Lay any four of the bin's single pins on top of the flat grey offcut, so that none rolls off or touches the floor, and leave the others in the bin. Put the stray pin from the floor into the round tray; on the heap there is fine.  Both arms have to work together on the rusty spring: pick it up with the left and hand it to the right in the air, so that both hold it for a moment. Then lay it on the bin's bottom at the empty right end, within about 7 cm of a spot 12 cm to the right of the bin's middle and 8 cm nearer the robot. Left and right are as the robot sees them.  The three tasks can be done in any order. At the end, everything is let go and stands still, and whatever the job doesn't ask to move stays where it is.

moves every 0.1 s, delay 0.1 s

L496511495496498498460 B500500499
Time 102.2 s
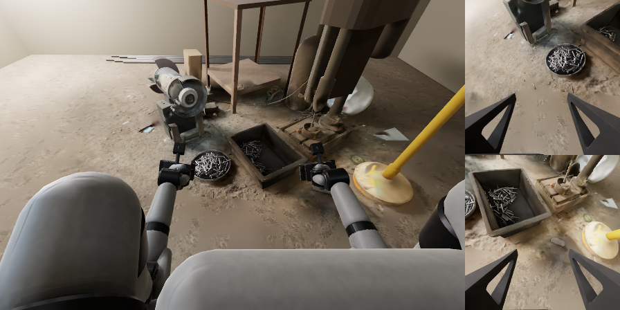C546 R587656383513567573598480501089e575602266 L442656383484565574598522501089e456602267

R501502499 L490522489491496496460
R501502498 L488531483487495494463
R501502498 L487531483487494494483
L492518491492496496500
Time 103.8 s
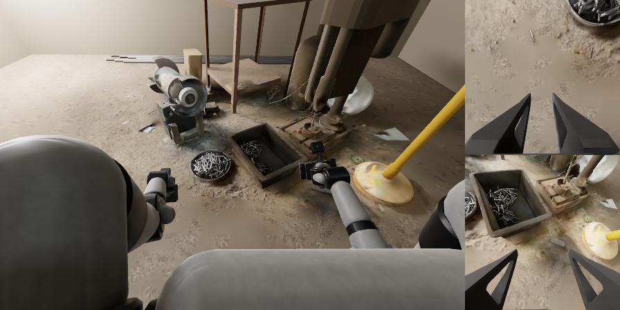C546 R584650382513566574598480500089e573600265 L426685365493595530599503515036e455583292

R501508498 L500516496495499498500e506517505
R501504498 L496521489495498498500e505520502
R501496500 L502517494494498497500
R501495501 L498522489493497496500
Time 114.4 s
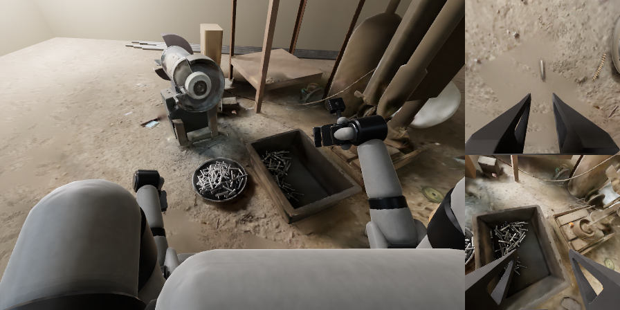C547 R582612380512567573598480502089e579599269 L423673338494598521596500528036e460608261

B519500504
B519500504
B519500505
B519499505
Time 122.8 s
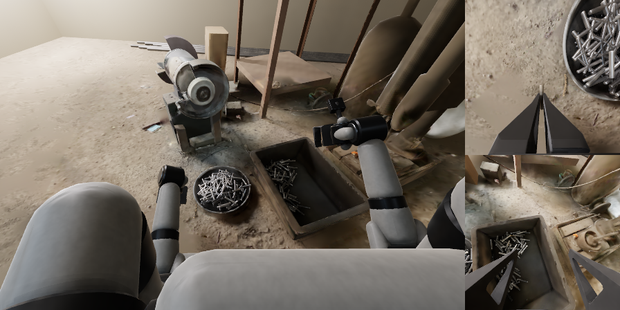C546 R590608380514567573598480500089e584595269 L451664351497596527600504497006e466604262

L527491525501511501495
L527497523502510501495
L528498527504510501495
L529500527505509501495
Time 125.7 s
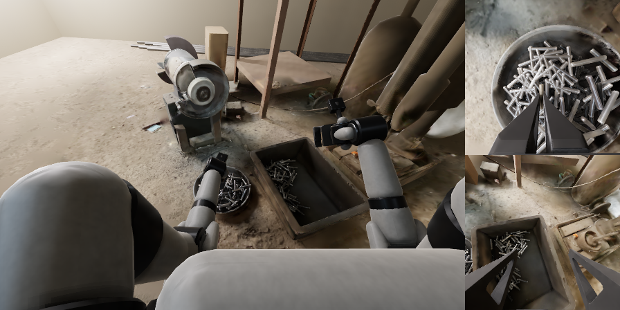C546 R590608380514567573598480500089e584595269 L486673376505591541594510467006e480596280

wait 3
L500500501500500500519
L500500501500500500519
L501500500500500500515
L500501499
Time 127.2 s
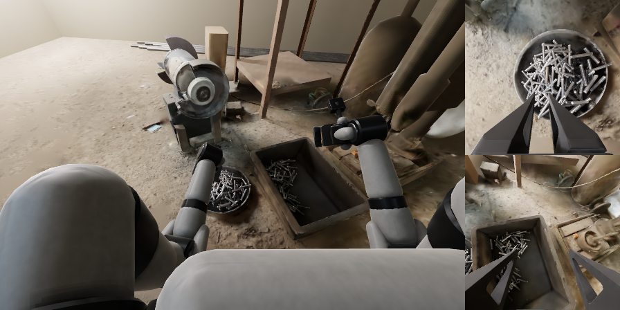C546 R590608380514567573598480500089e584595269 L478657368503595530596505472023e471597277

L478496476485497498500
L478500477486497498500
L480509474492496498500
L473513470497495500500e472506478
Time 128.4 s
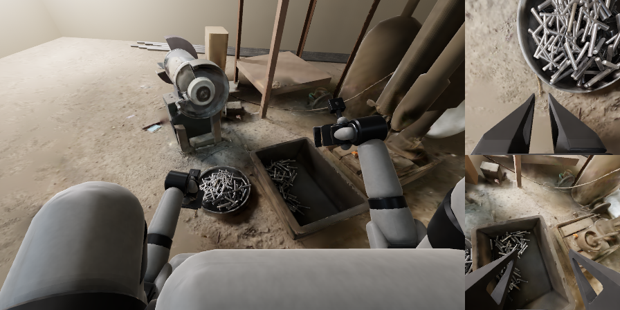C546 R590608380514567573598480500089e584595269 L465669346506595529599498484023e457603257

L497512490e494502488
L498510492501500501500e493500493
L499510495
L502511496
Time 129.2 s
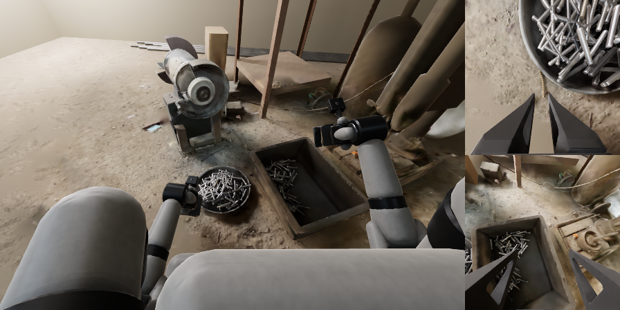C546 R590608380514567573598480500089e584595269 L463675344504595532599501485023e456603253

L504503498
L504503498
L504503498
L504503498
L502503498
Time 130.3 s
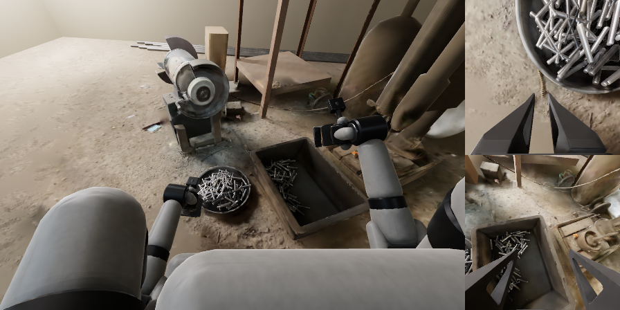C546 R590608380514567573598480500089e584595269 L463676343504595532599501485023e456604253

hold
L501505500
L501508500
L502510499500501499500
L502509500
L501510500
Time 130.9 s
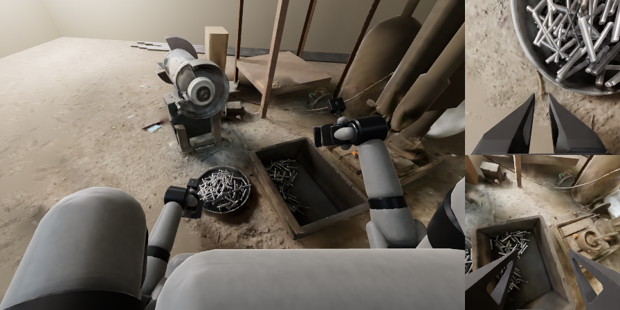C546 R590608380514567573598480500089e584595269 L464678343505595532599500484023e456604253

L500509501
L500506502
L501503503
L500501504
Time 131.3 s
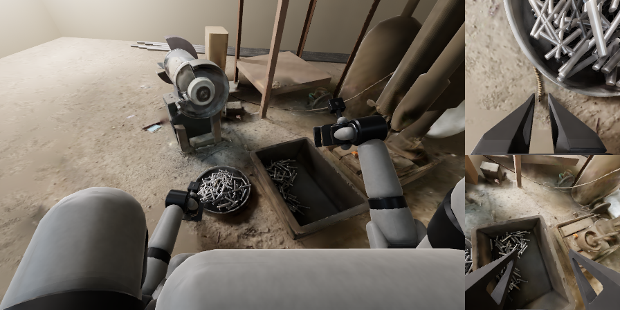C546 R590608380514567573598480500089e584595269 L464682342505595531599500484023e457604253

L500501504
L500501504
L500501504
L500502504
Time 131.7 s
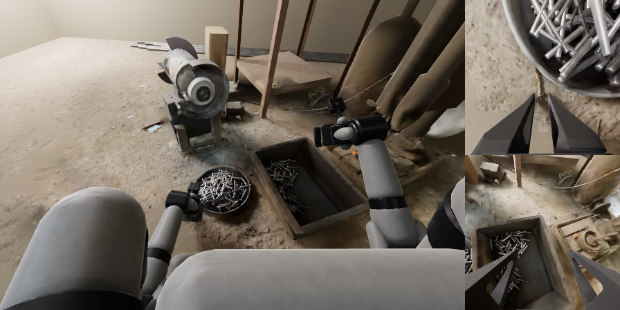C546 R590608380514567573598480500089e584595269 L464683342505595531599500484023e457604253

L500502504
L501501504
L501502503
L500502503
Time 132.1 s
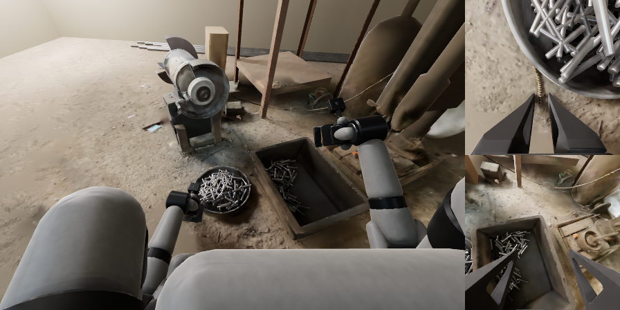C546 R590608380514567573598480500089e584595269 L464683342505595531599500484023e457604254

L500503503500500500482
L499503503500500500482
L500500500500500500493
L500500500
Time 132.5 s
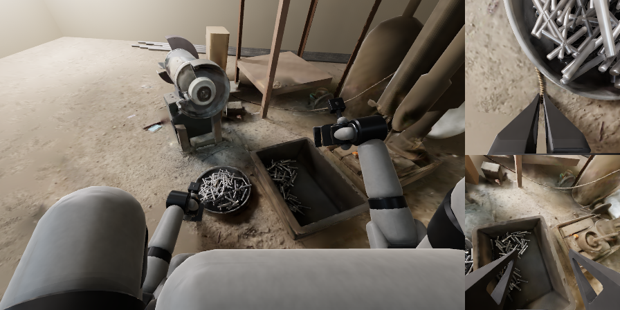C546 R590608380514567573598480500089e584595269 L464683343505595532599500484006e457604254

hold
hold
hold
R488503495499497504460 L500494500
R476504491498494509460 L500489500
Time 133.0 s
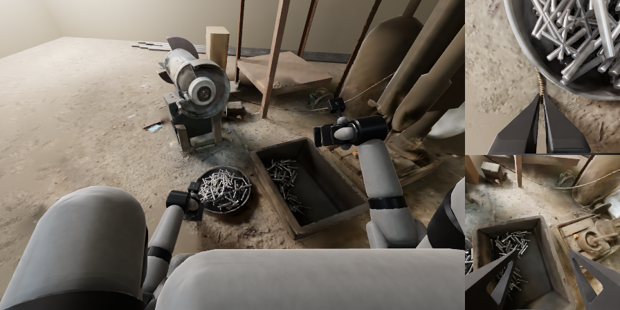C546 R589607380512567573598481501075e584595269 L464682343505595532599500484006e457604253

R467505488497492512464 L507479502505500495500
R467509486495492513484 L515474502508501490500
R478506491497495509500 L512484500505501493500
R481503493498496507500 L515482503506502492505
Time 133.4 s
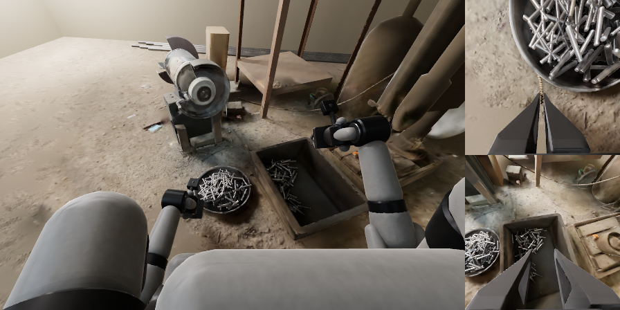C546 R577608376494570571599496512038e583596267 L466674343511592537598495483006e456604248

R476504490497494509500 L522473505509502487500
R475505490497494510500 L524472506510502487500
R476505490497494510500 L527472507510503487500
R473505489497494511500e501503496 L527469507510503485500
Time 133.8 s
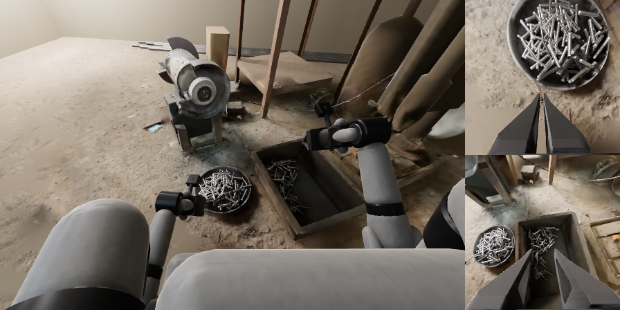C546 R568609372480571567598508520038e582597266 L475664345527584547596482479000e455605243

R477504491498495509500e503502496 L517478502507502489505
R480505491498495507500 L514479501507501490505
R476506490497494509500 L519474501509502487505
R500500500500500500500 L500500500500500500505
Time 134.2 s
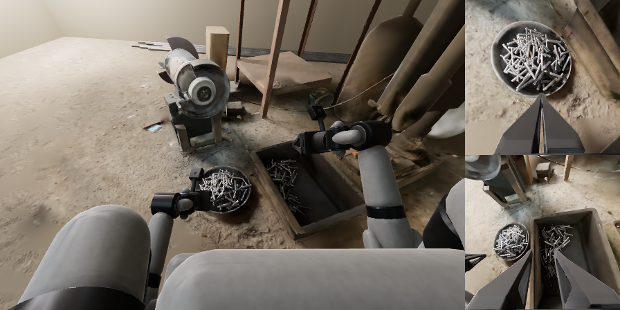C546 R558610368466570563594522527038e582598265 L483653345542572555591468473000e456605239

R500500500500500500500 L500500500500500500505
R497501499 L501496501501500499505
R495501498 L503492503503501498505
R497501499 L499500501501500499505
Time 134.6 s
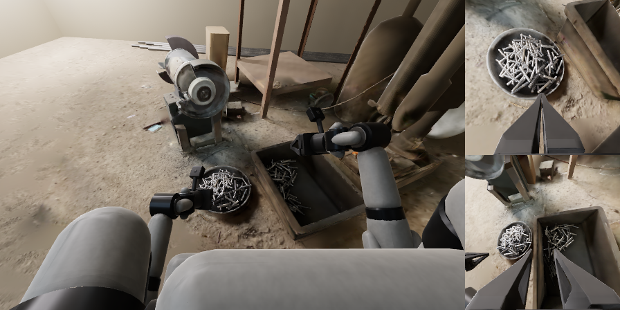C546 R558610368466570563594521527038e581598265 L484652345542572555591468473000e456605238

R498501499 L499501501500500499505
L499501500500500500505
R498501499 L499501500500500500505
R498501499 L499501501500500500505
L499501501500500500505
L499501500500500500505
L500501500500500500505
L500500501500500500505
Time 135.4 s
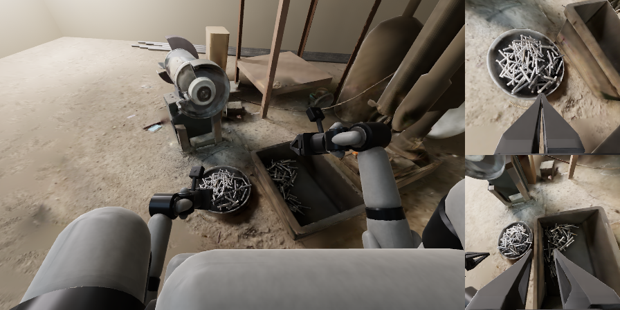C546 R558610368466570563594522527038e581598265 L483652345542572555591468473000e456605238

L500501500500500500505
L501501500500500500505
L499503499500506500518
L497505499499511501518
L494506500499516504510
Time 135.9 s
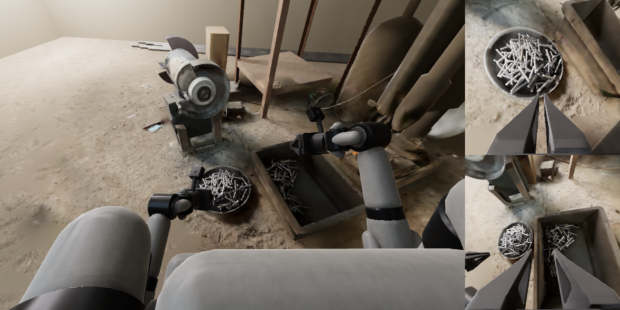C546 R558610368465570563594522527038e581598265 L483654344546573551589467467016e452603239

L494504502500519505500
L494504501501520506500
L490506501501519507500
L492506500500519507500
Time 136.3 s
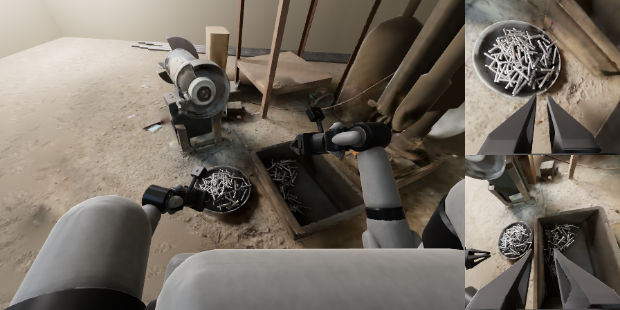C546 R558610368465570563594522527038e581598265 L482655344554576537578471444017e439596246

L491506501500519508500
L491505502501519508500
L491505502501519508500
L492505502501519508500
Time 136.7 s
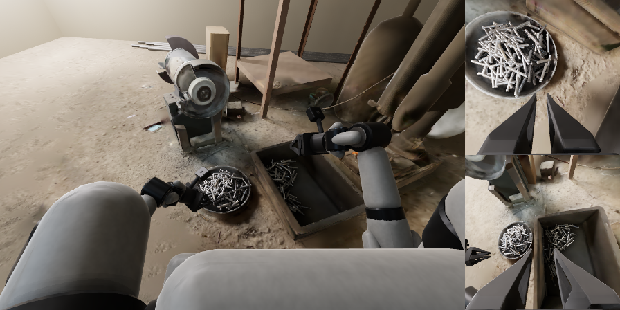C546 R558610368465570563594522527038e581598265 L480658342555581521562477425017e431588254

L492505503502519508500
L492505503503519508500
L493506502503518508500
L493506502503518508500
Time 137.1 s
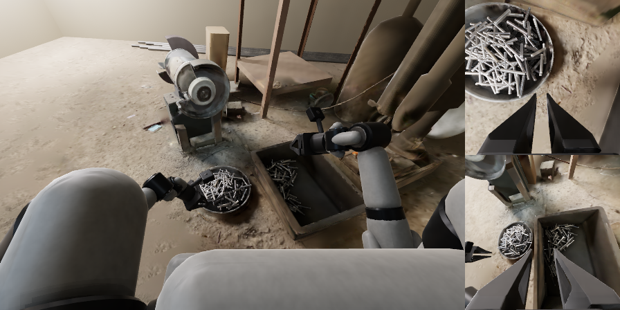C546 R558610368465570563594522527038e581598265 L478661342551586508541484410017e428582261

L494505502504519508500
L493505502504519508500
L494506502504518508500
L494507502505518508500
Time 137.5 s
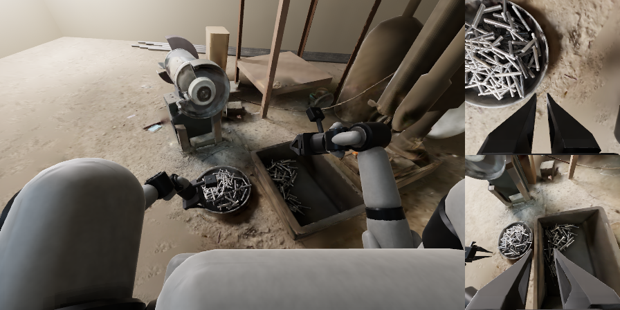C546 R558610368465570563594522528038e581598265 L476663342542591500518492402017e428578265

L495506501506518507500
L495506501506518507500
L495507501507518508500
L495507501507518508500
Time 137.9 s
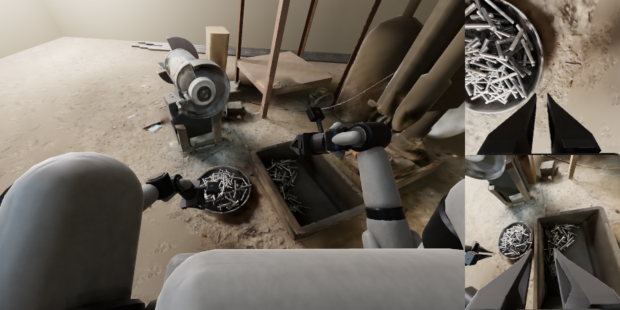C546 R558610368465570563594522528038e581598265 L474666342533594498493501400017e428576268

L496507501507518508500
L495507502508517508500
L496506503508517507500
L496507503508518506500
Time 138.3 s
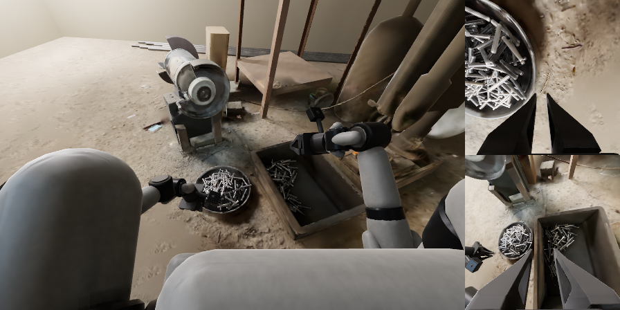C546 R558610368465570563594522528038e581598265 L473669341523597500468508406017e428575269

L494507503509518507500
L496507502509518506500
L498506501508518505500
L494507502508516506500
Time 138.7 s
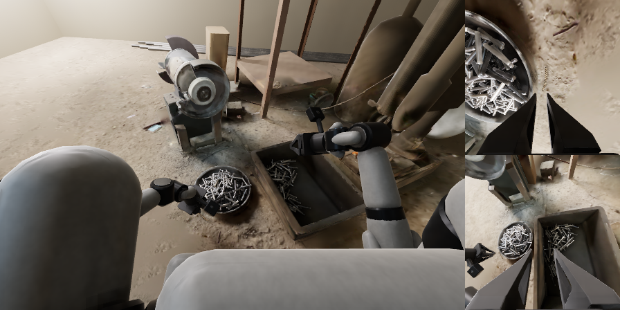C546 R558610368465570563594522528038e581598265 L471672341516599506444514418017e428574270

L495507502507514505500
L497505501505509503500
L499505502502504501500
L501506502
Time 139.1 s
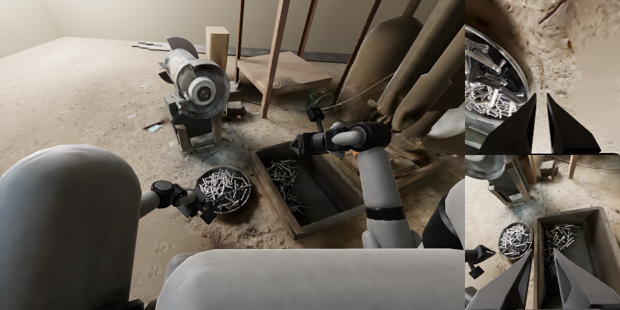C546 R558610368465570563594522528038e581598265 L469674341512599510434515427017e428574270

L501508502
L505507503
L504505502
L503503501
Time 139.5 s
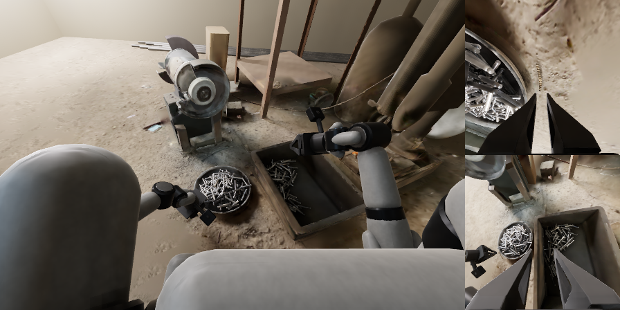C546 R558610368465570563594522528038e581598265 L469676341511599510434515427017e429575271

L502502501
L502502501
L502502501
L503501501
L502501500
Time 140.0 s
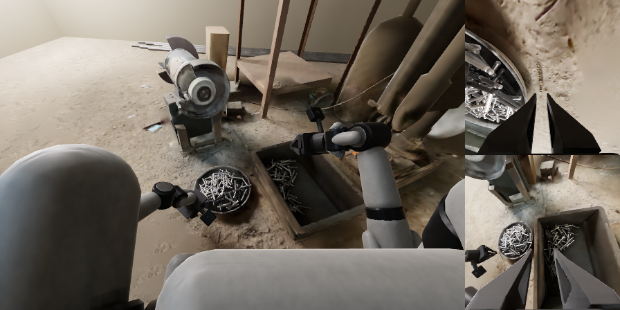C546 R558610368465570563594522528038e581598265 L469676341512599510433515427017e429575271

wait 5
L501504500
L501507501
L503507501500501500500
L502507501
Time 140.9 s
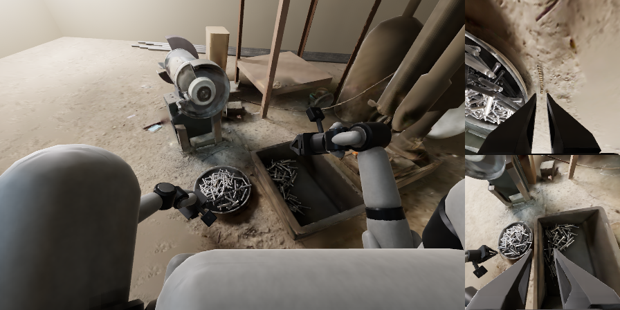C546 R558610368465570563594522528038e581598265 L470678341512599510432515428017e430576271

L502507503
L501506502
L501507502
L500508501
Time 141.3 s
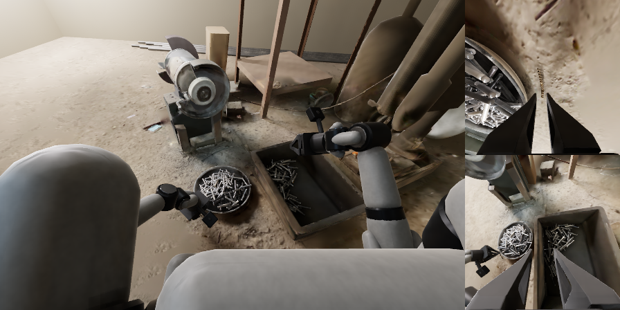C546 R558610368465570563594522528038e581598265 L470680341512599511432516429017e432578272

L500507501
L501504501
L500503502
L499503501
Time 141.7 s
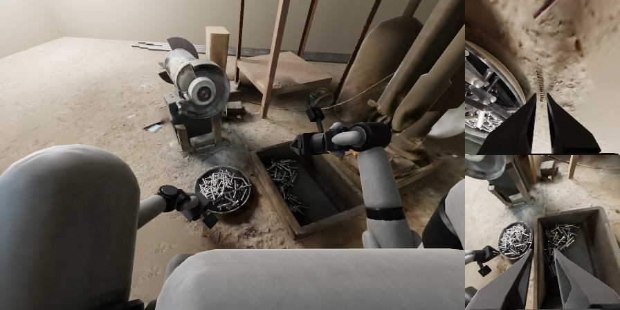C546 R558610368465570563594522528038e581598265 L471682341512599510432516428017e433579272

L499503501
L500503501
L500503501
L500504501
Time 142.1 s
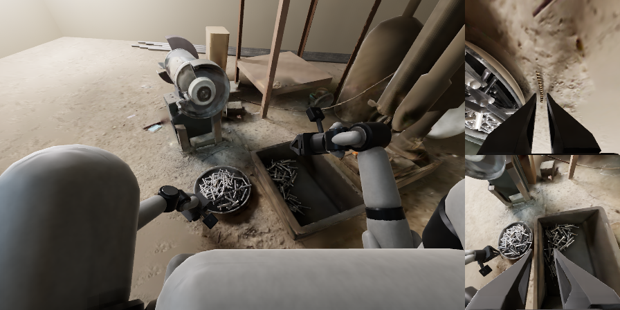C546 R558610368465570563594522528038e581598265 L471683341512599511432516428017e434579272

L499504501
L499504501
L500500500
L500500500500500500500
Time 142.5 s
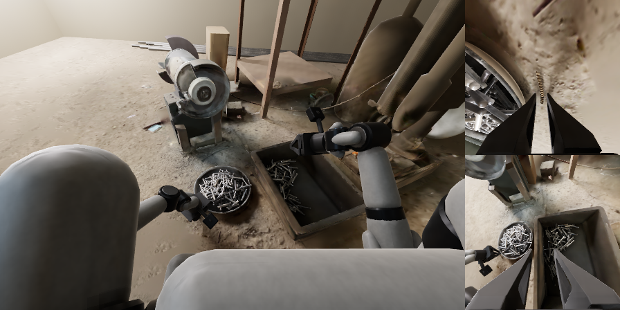C546 R558610368465570563594522528038e581598265 L471683341512599510432516429018e434579272

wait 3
L499501502
L499502501500500500488
L499503501500500500488
L500502500
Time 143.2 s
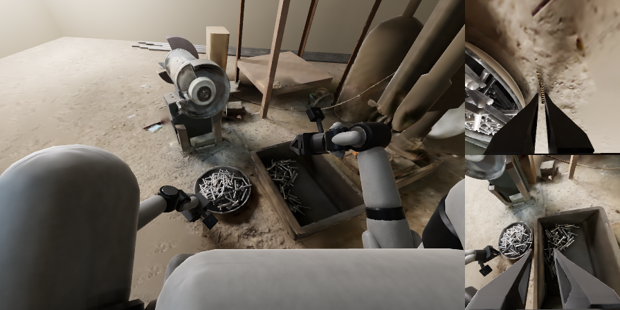C546 R558610368465570563594522528038e581598265 L470683341512599510432516429006e434579272

L500502500
hold
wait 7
R498501499500499501500 L499498499
R495502498499499502500 L499494499
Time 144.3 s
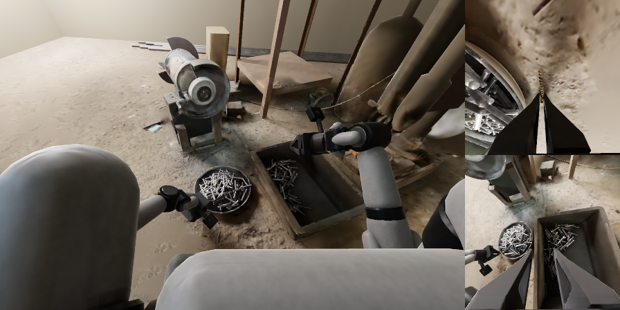C546 R558610368465570562593522528038e581598265 L470683342512599510432516429006e433579272

R492502498499498503500 L498485499
R491502497499498503500 L497481497
R490502496499497504500 L494476496
R488504495499497505500e507499498 L492472497
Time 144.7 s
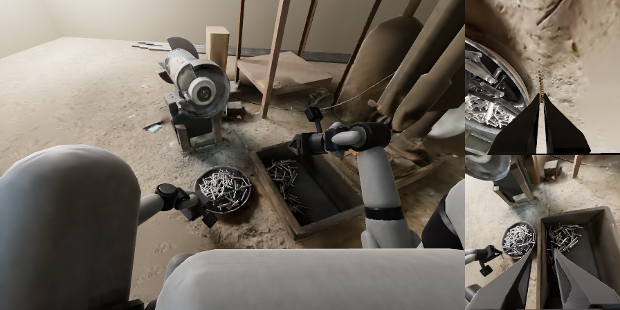C546 R555610367460569561592526530038e581598265 L471676340514599511431517429006e430576271

R487505494498497504500e508499498 L498472500495494500500
R492507496498498502500 L504474502491488498500
R492505496498498503500 L508477503489486497500
R490504496499497504500 L508479503489486497500
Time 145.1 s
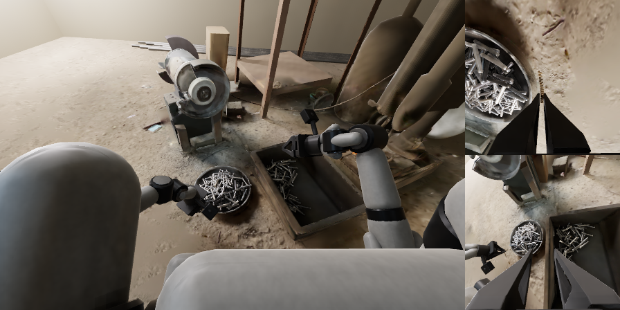C546 R550610365454567558589532533038e582598264 L473666339515599501441510420006e426571271

R488505495499497504500 L506480505489485497500
R487506495498497504500 L510480504489485495500
R488505495498497505500e508498498 L512480504490485495500
R488504495498497505500e510497498 L510480504490485495500
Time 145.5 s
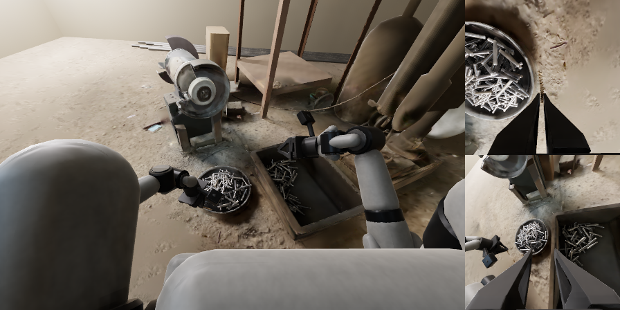C546 R544610363445564554584540537038e582598264 L475660340521597489461498408006e426570272

R492506496499498502500 L511479503490485494500
R492505497499499503500 L510479503491484494500
R489504496499498504500 L511479503492484493500
R489504496499497504500e506498499 L511480502491485493500
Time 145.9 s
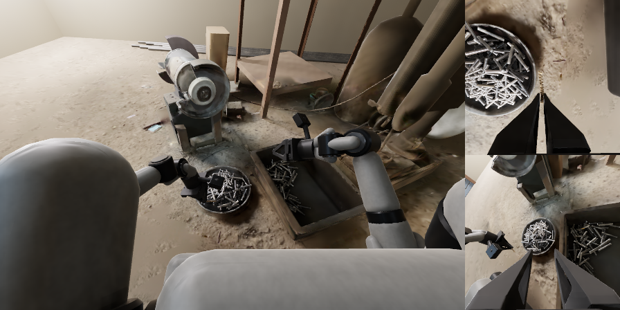C546 R541611362442563552581543539038e584598263 L479652341532593484482489402006e426570273

R487505495498497505500e508498499 L510480501491485492500
R491505496498498503500 L511480500491485492500
R493505497499498503500 L511480501492485492500
R490504497499498504500 L510483498492485491500
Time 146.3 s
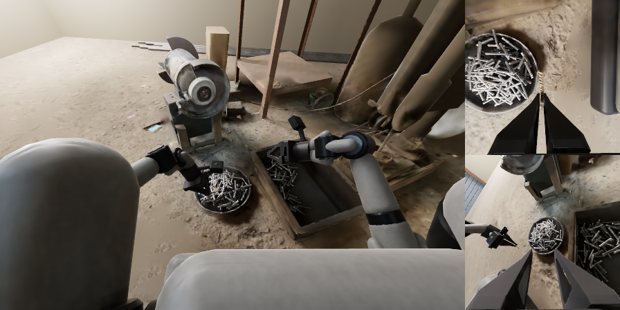C546 R536612360435560548576549542038e585597263 L482643343546587482503479402006e426570273

R490505496498498504500 L511483498492484490500
R488504496498497504500e506498500 L509484499492484491500
R487503496499497505500e507497500 L510484499492485492500
R491505495499497503500 L511483499492485491500
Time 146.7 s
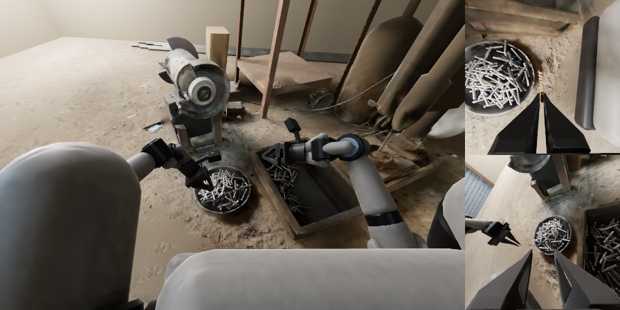C546 R530613357429556543571555544038e586597262 L486636343560579485521466408006e426571272

R492503497499498503500 L514485500492485491505
R489504496498497504500 L515488500492485491500
R489503497499498505500 L521490500493485490500
R488502497499498505500 L521492501494484490500
